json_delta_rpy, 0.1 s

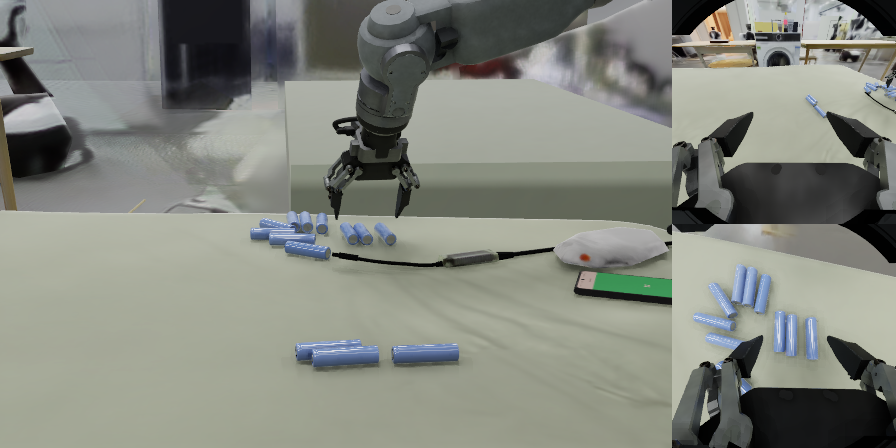R 668 -398 38, 13 -48 -87, -97 -24 -1, 88. L 415 207 170, 95 -15 -27, -15 -99 2, 98. Camera 627 888 364, 6 -97 -25, -100 -7 0

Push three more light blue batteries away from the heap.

{"right": {"position": {"x": -0.4, "y": -0.5, "z": -6.1}}}
